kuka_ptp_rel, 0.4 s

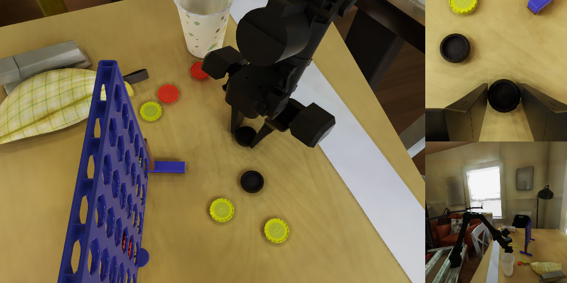R joints 7 113 56 -2 0 0, 426 49 14, 51 6 -86, 11 -99 0, 30. Camera 645 225 532, -30 -34 -89, -75 67 0

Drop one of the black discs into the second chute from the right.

PTP_REL {A1 0.17, A2 -1.45, A3 0.37, A4 -1.65, A5 0.22, A6 0.11}
GRIP(25.3)
